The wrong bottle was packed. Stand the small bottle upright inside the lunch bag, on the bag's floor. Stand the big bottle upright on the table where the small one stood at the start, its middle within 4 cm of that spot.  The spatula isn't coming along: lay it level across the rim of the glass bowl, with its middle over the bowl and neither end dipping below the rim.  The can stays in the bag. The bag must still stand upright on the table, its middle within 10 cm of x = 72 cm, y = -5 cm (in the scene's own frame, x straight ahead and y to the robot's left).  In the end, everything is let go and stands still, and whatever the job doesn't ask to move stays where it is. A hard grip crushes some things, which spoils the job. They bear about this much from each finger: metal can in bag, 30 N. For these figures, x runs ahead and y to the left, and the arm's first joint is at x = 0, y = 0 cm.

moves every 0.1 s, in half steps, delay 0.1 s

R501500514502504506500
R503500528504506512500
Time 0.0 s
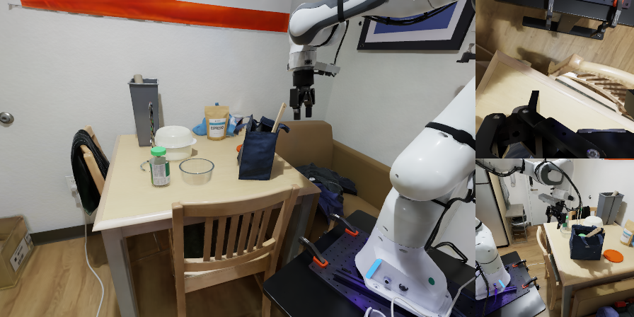C524 R562554455513597480435493424088e617470369

R507502570510516530494
R511504602514526545494
R518504634518534561490
R523504650519538568495
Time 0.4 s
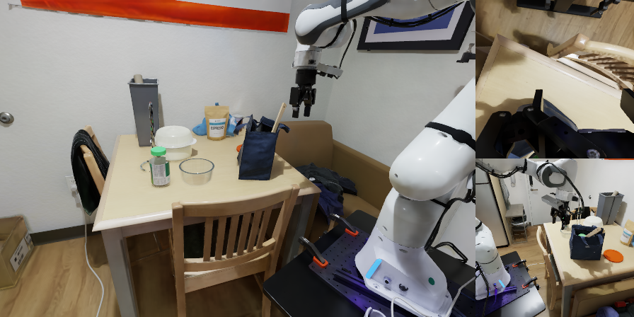C524 R562554466498599485430488430081e618470370

R523504660521538572490
R521504664524540572495
R517506667525540571491
R517508670524540569495
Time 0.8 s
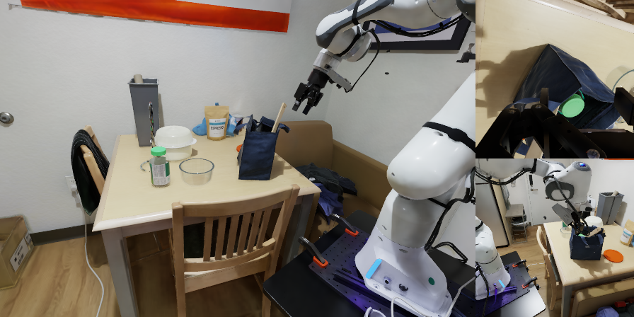C524 R565554489459591501425467442071e620470374

R517508662524538565490
R517508657523536560495
R511504629519526546494
R507500602516518531500
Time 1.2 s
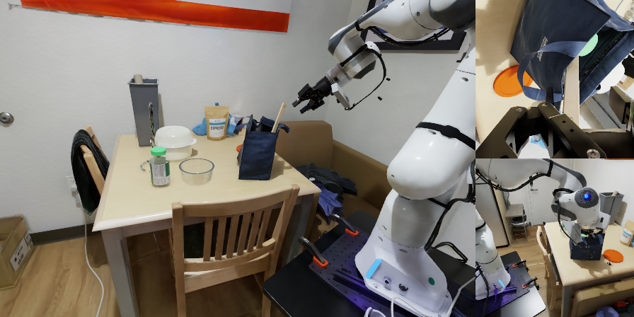C524 R568555511432570521430446453061e617471383

R500496567509510516500
R496492541506504508500
R495490524505500504500
R496488515
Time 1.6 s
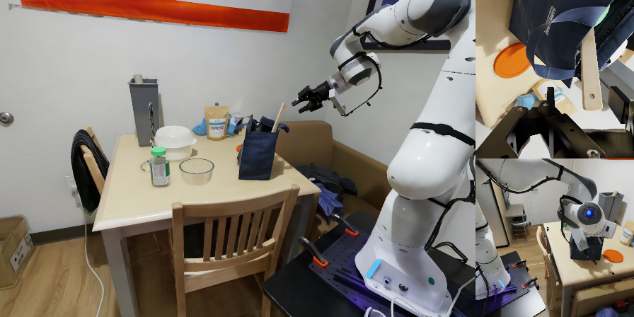C524 R569556520428563528432442456059e613472390

R498490511
R497492510
R498494507
R498498504
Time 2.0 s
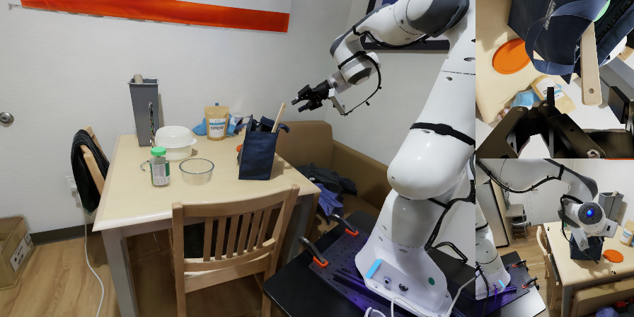C524 R569555521427562529432442455059e612472390

hold
hold
hold
hold
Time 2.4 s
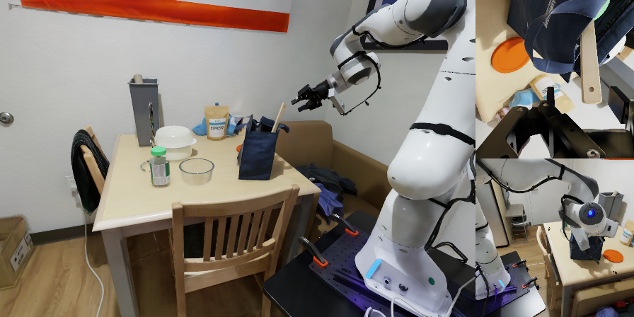C524 R569555522427562529433442454059e612472391

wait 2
R472510493
R448518487500502503500
R433526480
R448526484
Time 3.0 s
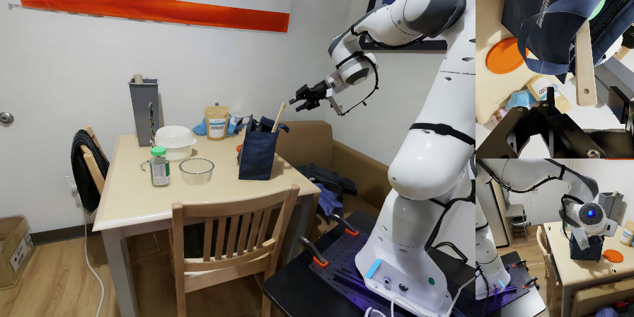C524 R564555521426560528434441454059e611472391

R460532493
R471530502
R476530505
R478530507
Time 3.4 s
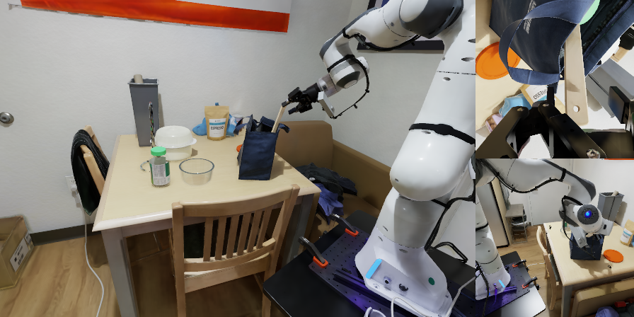C524 R557558520425560528435440454059e609473392

R480526507
R483522508
R486518511
R487516512
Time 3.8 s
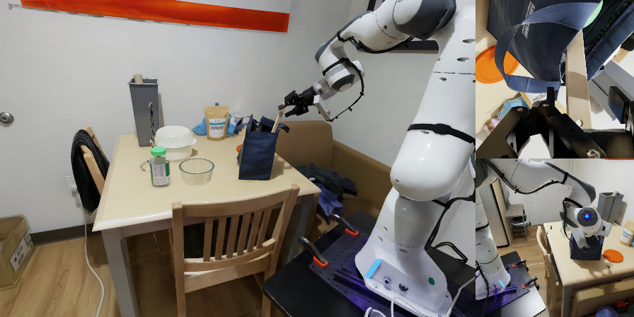C524 R554561520425560528435440454059e607473394

R487516512
R488514511
R492512509
R496508508
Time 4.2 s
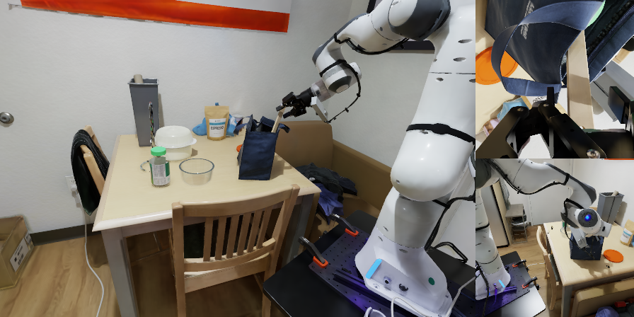C524 R552563521425560528435440454059e606474395

R499506506
R500504507
R501502504
R500502503
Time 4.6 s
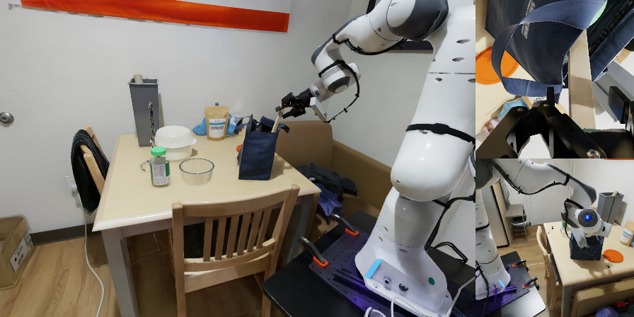C524 R552564522426560528434440454059e605474396

hold
hold
R504502499
R504502499
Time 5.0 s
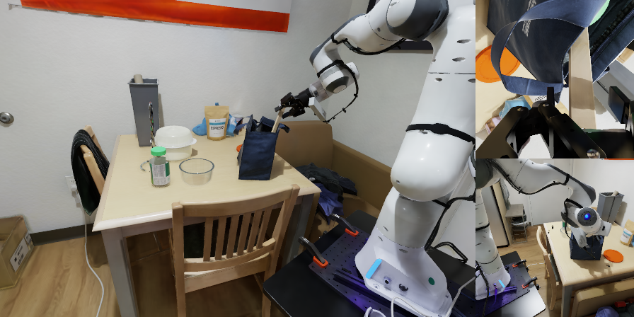C524 R551564522426561530433441454059e605474396

R503502498
hold
hold
R499500496
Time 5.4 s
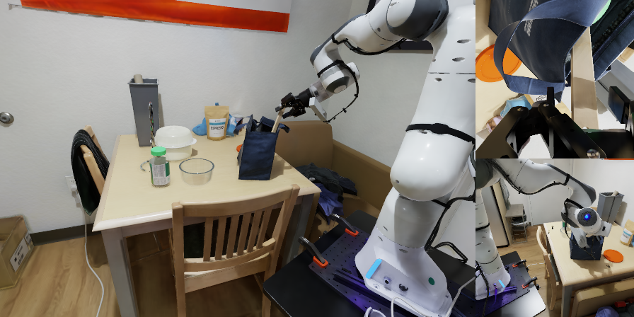C524 R552564522427561530433441455059e605474396

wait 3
R500498497498500501460
R500498497498498501460
R499498498498498501460
R499498498498498501460
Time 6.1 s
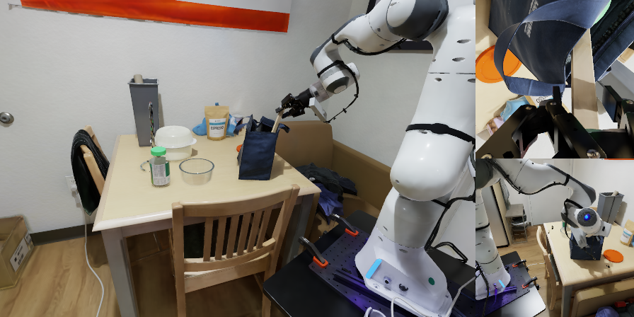C524 R552564522427561530433441455043e605474396

R499498498500500500461
R500498500500500500470
R500498500500500500475
R500498500500500500475
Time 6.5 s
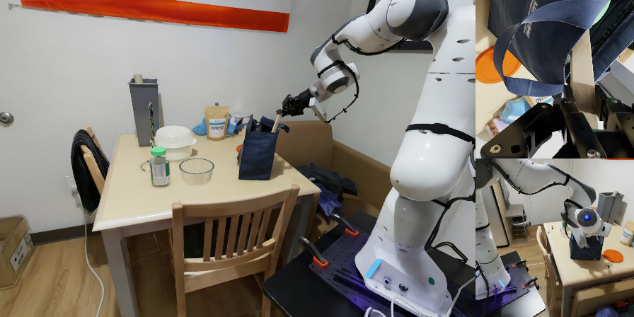C524 R552564522426561529433441455025e605474396

R500498500500500500475
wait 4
R502484503
R505470506
R510432517
R518396524
R524362532
R530344537
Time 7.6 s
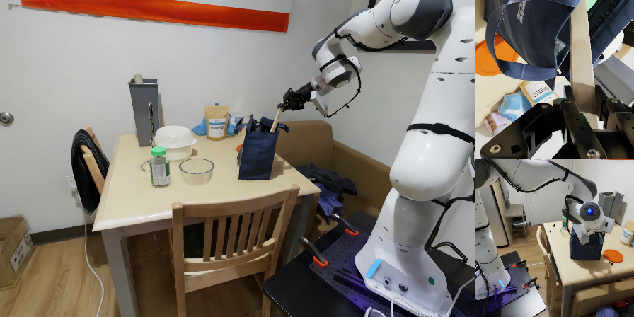C524 R552555525426560530433441455025e606474394

R532338539
R533338540
R530344543
R528348544
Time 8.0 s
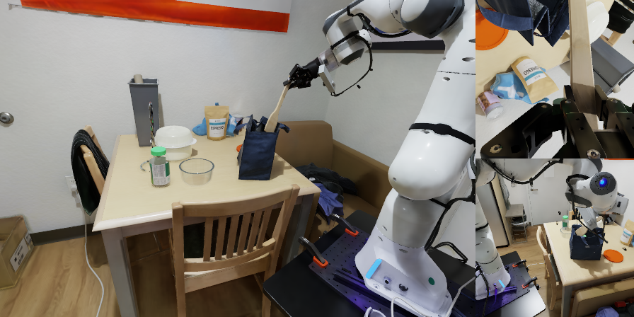C524 R557530529425559530435440454025e610473392

R516362538501494492490
R507378532505488486490
R482416513514474475490
R459446496519462466490
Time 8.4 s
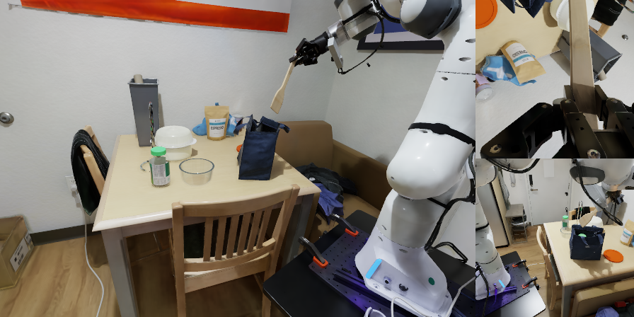C524 R559506532424558528436442450025e610473393

R438474477527450460490
R422488463534442455490
R415496453538436454490
R413496447540432453490
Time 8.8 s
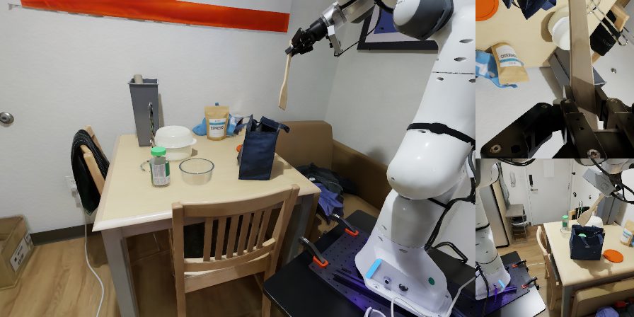C524 R553500527428566520441456432025e608473395

R415494443542430453490
R418494444542430453490
R415496443542430453490
R414498439544430455490
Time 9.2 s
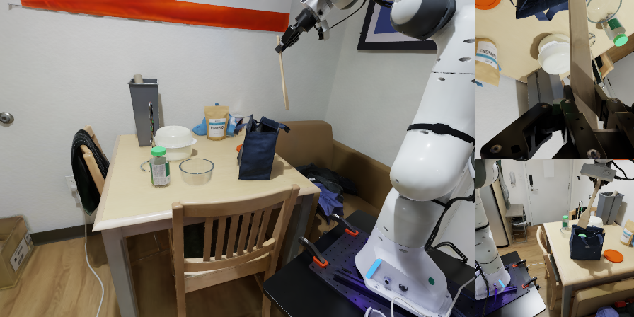C524 R539498515440579510465485407025e605473394

R408508434542430456490
R403516427542430456490
R397528419542430456490
R394534412542428456490
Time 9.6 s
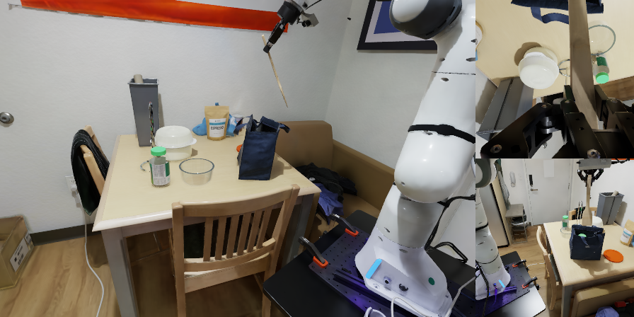C524 R525499504455589509498509400025e601473392

R387548405542428459490
R380560400542428459490
R376570398543428460490
R374574395543426460490
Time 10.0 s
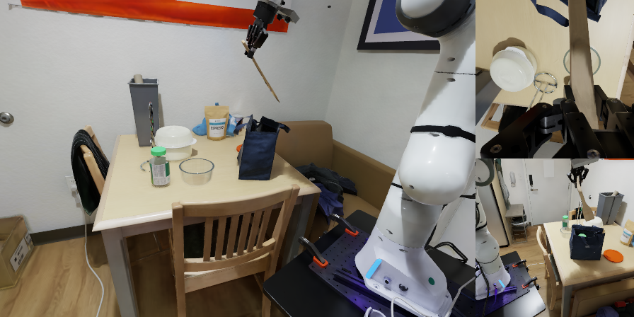C524 R510504491470595512530522407025e598473389

R374574395543426460490
R377574395541426462490
R382582406541426462490
R388590417541426462490
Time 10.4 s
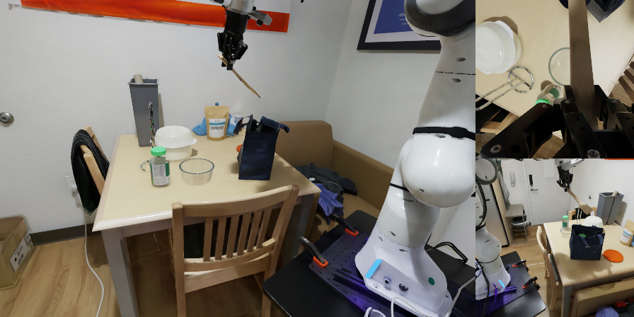C524 R488515471485596524569528433025e594473385

R401608434540426460490
R411622444540426460490
R427638459540426460490
R440650467540426460490
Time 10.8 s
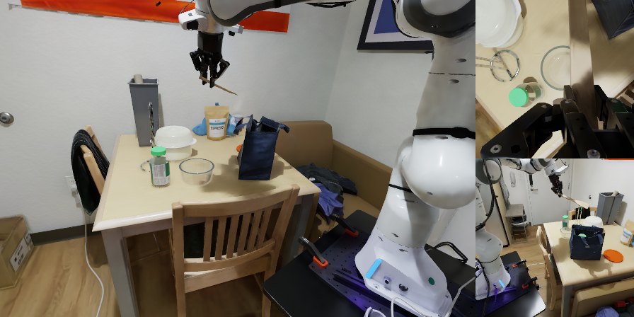C524 R475530460494592539592521466025e588474383

R452662473535432464490
R462668476530438467490
R470676480522452476490
R476680485515464484490
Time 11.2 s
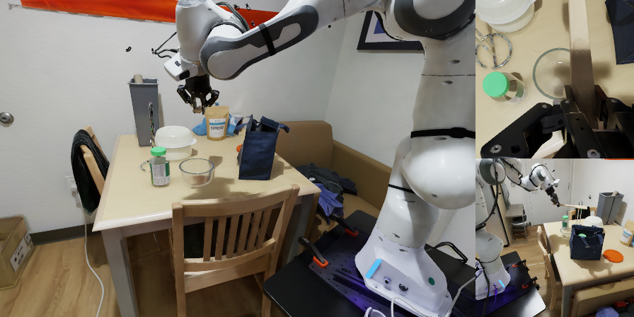C524 R469551456496585552600507495025e583476382

R482686489508478491490
R486690491505486496490
R486682495503492500490
R488674497502494503490
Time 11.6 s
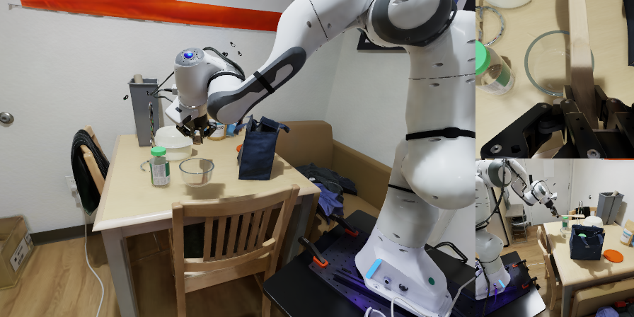C524 R468577455496583556600499508025e576479385

R486634498
R485600496
R484554495
R484524495
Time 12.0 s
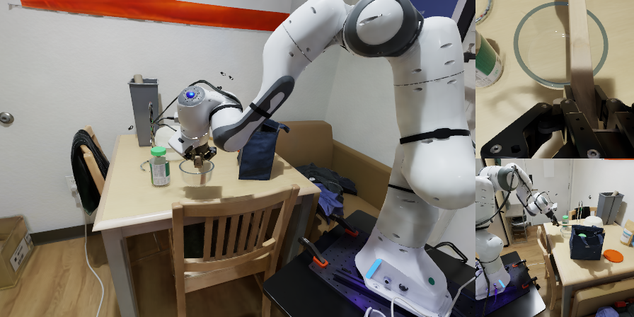C524 R468601455496582556600499509025e567485389

R484506495
R484502495
R484502495
R484502495
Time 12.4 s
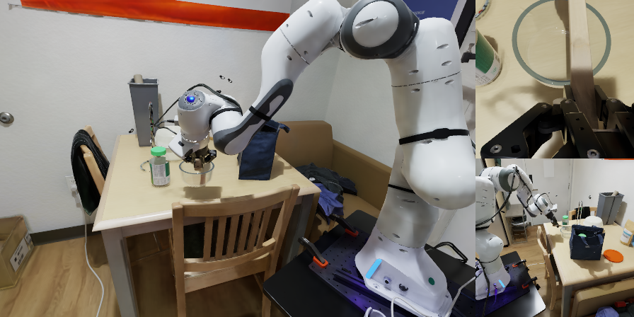C524 R468603455496582556600499509025e566486389

R486502495
R490504497
R494506499
R498506501
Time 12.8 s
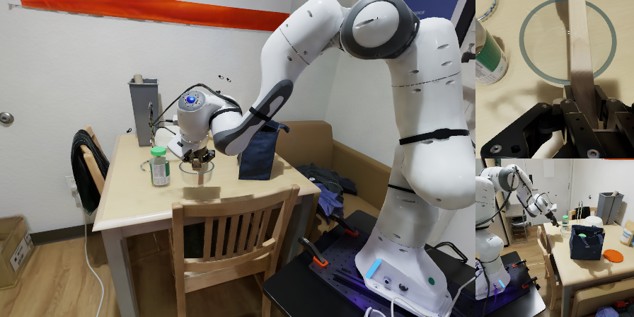C524 R466603454494582557599500511025e566486389

R500504503
hold
hold
hold
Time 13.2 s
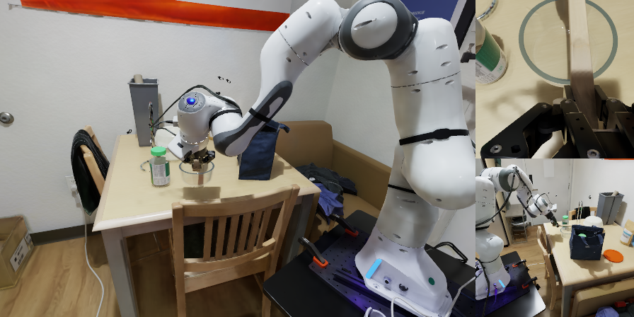C524 R466603454494582557599500511025e565487389

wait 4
R497520500
R496538501
R494548502
R494540502
R492534503
R492526503
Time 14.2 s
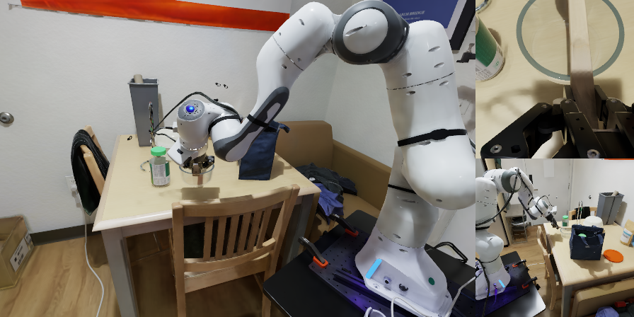C524 R466609454494582557599500511025e563489390

R492522503
R494522502
R494520502
R494520502
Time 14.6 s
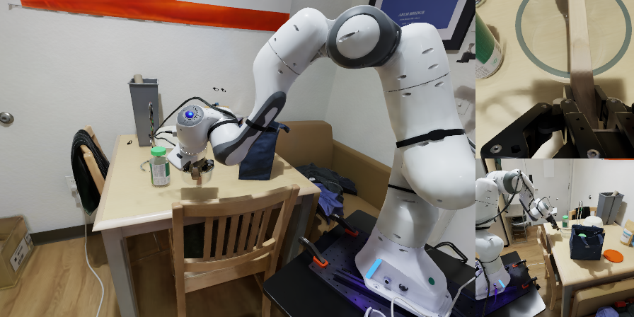C524 R465613454494582557599500511025e561491391

R496520501
R496516501
R496510501
R496504501
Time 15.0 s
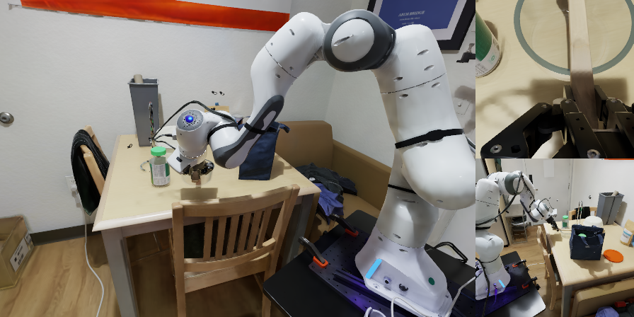C524 R465616454494582557599500511025e559492391

hold
hold
hold
hold
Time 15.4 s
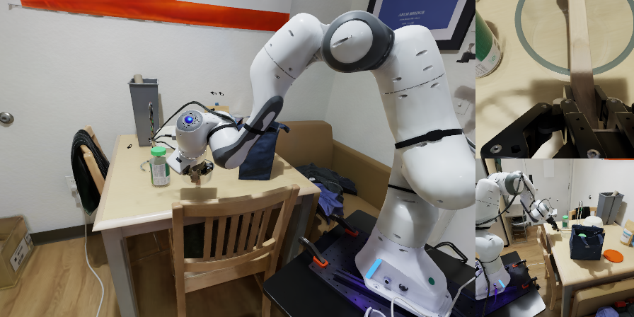C524 R465616455494582557599500511025e559493391

R500500500500500500525
R500500500500500500525
R500500500500500500525
R500500500500500500518
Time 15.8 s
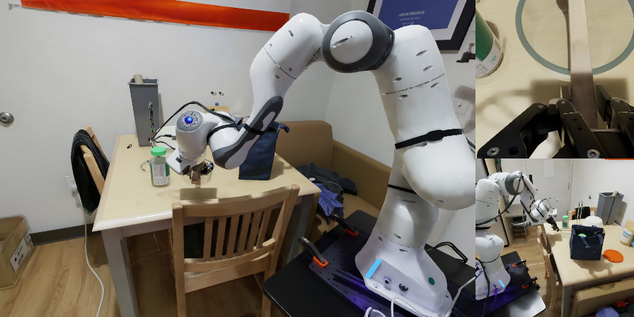C524 R465616455494582557599500511036e559493391

R502500499499500498510
hold
hold
hold
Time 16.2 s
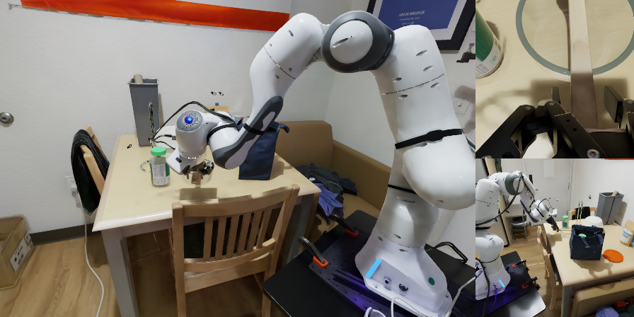C524 R464616455494582557599500511050e559493391

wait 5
R502486496
R502470493
R503430488498504501500
R506392481497508502500
R501380484491526512507
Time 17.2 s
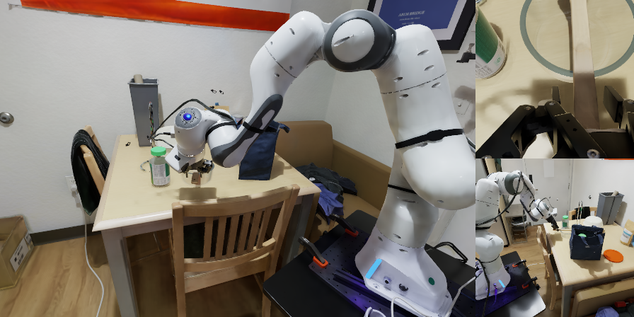C524 R464614455494582557599500511050e559492391

R497382492487542520507
R491402504482558526512
R486422511478568531506
R479436516475576534512
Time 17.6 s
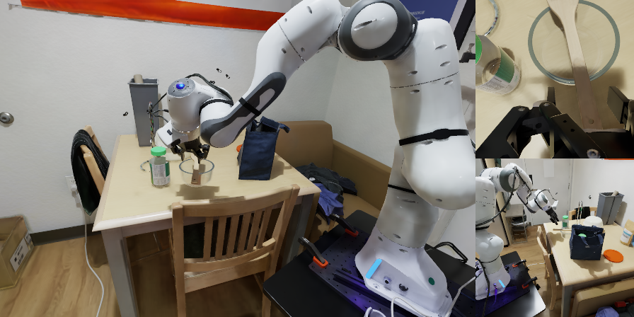C524 R461597453496585553599508494058e565487389

R475440516476578535507
R469442518476580535513
R464446519476580535510
R460456520474582535513
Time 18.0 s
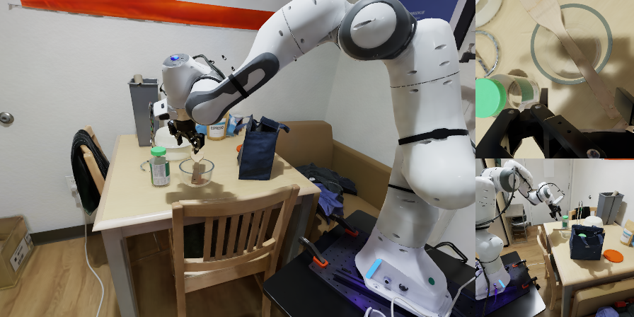C524 R458586456498591542585523453074e565487390

R457464522474582535507
R452474523474582535510
R448480524475582534500
R445490524475582534500
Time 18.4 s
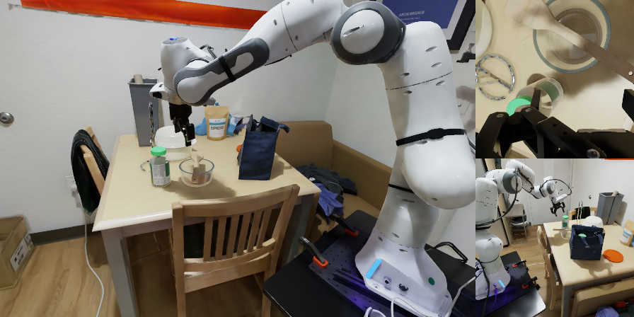C524 R452579459496595531555528421086e563490393

R444496525475582534500
R440506527475582534500
R440512530475582534500
R437518532475582534500
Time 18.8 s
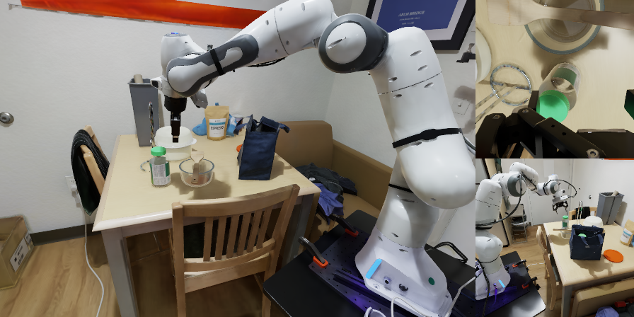C524 R445578461489597521515523404088e559494396

R432522533476580535500
R432524533478576534500
R435524534480574533500
R449518528484558525500
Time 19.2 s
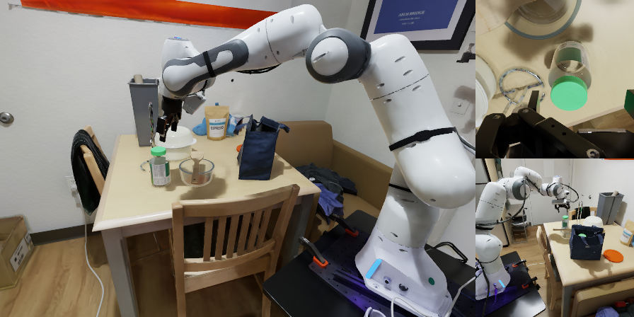C524 R436581464479597515475510404088e555500399

R460512523489546518500
R475504516493528510500
R484500512496518508500
R490498510498510504500
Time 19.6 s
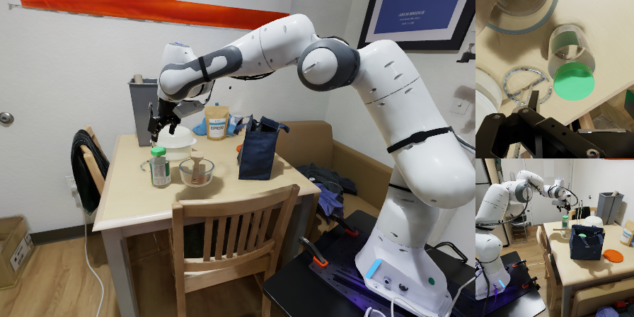C524 R431583466474596514456501410088e552504401

R496500511500508503500
R497500510500506503500
R499502508501506502500
R499502508
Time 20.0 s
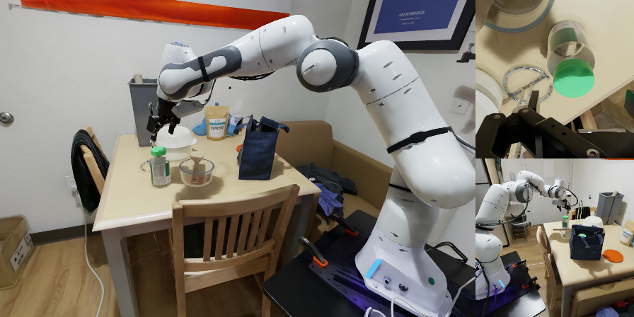C524 R430583467473595514454500411088e552504401

R499502506
hold
hold
hold
